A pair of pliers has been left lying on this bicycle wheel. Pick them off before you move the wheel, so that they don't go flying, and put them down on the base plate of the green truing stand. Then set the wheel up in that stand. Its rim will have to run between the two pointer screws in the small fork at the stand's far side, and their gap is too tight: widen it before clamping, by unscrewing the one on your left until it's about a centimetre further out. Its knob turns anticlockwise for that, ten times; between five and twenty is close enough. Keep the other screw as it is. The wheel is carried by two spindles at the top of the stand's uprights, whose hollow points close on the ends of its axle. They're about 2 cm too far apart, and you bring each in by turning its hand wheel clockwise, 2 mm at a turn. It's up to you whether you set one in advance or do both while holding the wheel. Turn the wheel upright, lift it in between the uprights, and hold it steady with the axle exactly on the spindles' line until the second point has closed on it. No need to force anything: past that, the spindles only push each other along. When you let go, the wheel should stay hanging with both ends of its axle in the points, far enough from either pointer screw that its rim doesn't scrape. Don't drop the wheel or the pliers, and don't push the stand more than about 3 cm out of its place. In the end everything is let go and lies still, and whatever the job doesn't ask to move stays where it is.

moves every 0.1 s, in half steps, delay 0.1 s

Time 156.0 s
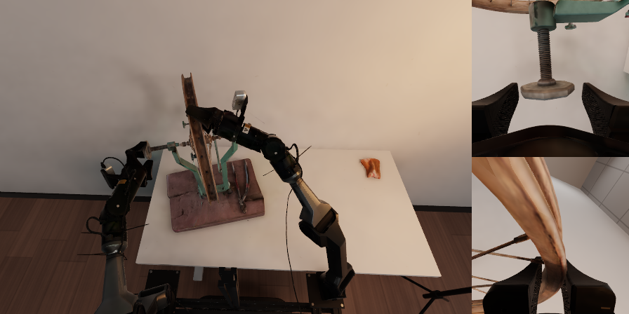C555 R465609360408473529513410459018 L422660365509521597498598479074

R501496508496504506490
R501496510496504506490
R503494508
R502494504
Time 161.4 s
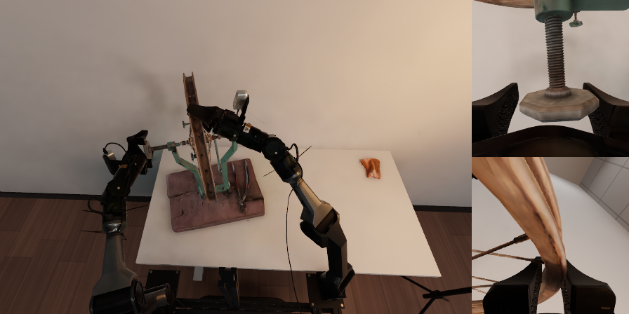C555 R466609361409472531515409460018 L420661377510523597498597477074

L512536441
L512522445
L513524453494502500500
L511526461490502501500
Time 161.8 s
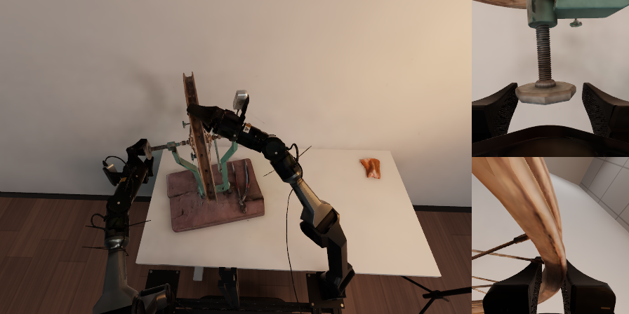C555 R466609361409472531515409460018 L421661369507517598499599483074

L507500482490504501500
L504470500490504501500
L496458532492504501500
L486460557494500500500
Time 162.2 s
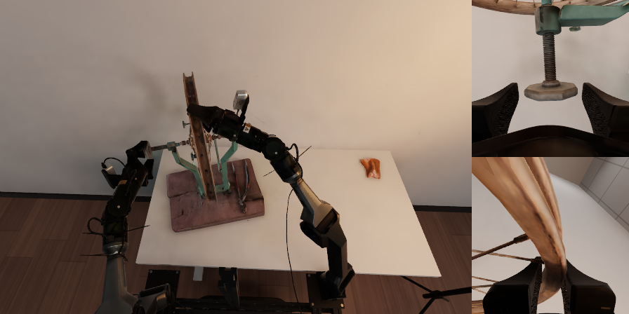C555 R466609361409472531515409460018 L423658366510521597498598479074

L482464563
L480466555506496500500
L481466547510494499500
L485492523514494499500
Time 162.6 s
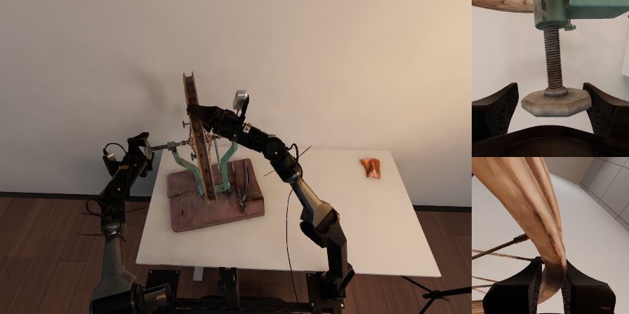C555 R466609361409471531515409460018 L421660376511528595498596472074

L490520503514494499500
L493536492512494499500
L502540464
L512536441
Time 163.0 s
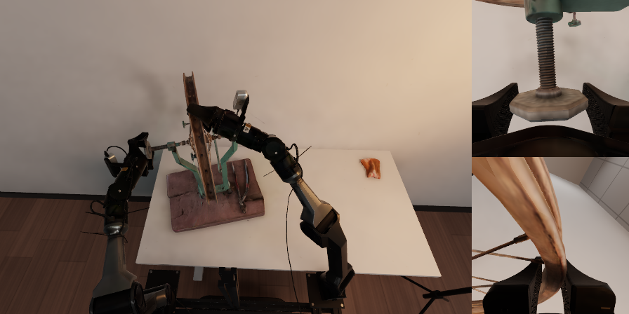C555 R466609361409471531515409460018 L420663376509521597499598479074

L512524445
L511526453494502500500
L512526463490504501500
L509498481490504501500
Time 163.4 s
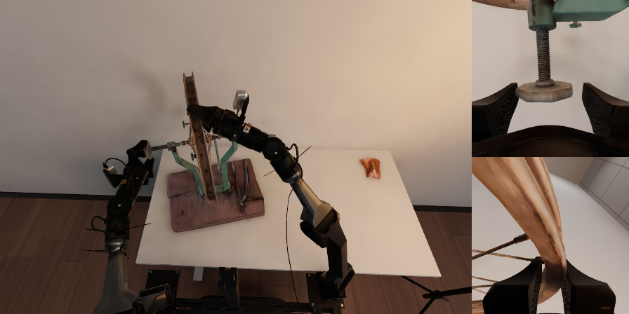C555 R466609361409471531515409460018 L422661367507516598499599484074

L504468500490504501500
L496456530492502501500
L486458557
L480462563
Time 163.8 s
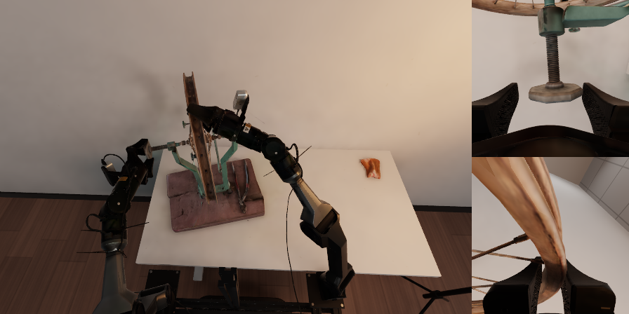C555 R466609361409471531515409460018 L423659368510523597498597477074

L480464557506496500500
L481466547512496499500
L485494521514496501500
L490520503514494499500
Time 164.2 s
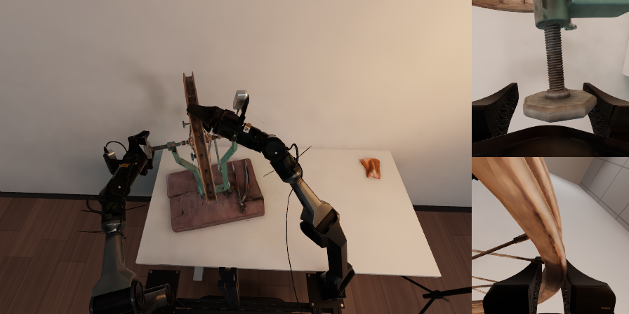C555 R466609361409471531515409460018 L421661377512527596497596473074

L490534495512494497500
L500538464504496498500
L510534441
L510526443
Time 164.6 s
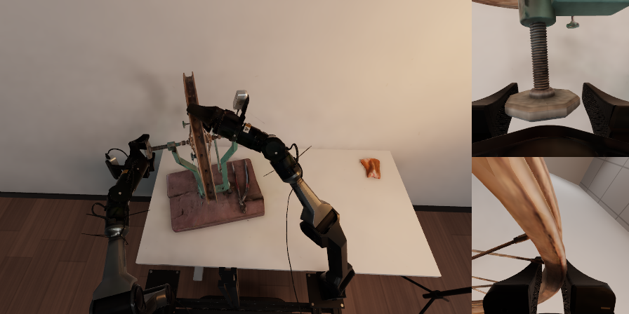C555 R466609361409471531515409460018 L421662372509519598499598481074

L509526453
L507524461494500500500
L505496482492500501500
L502470500490502501500
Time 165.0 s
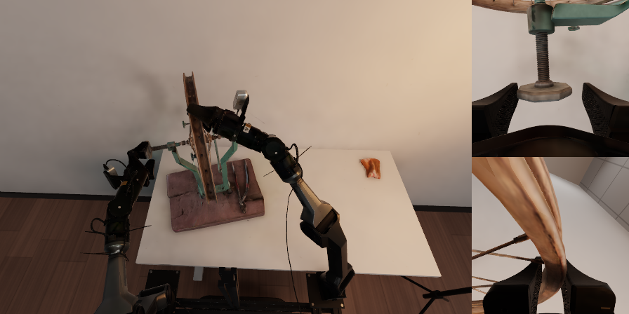C555 R466609361409471531515409460018 L423661366508517598499598483074

L494458532492502501500
L488460557494502500500
L482460563
L482464555506496498500
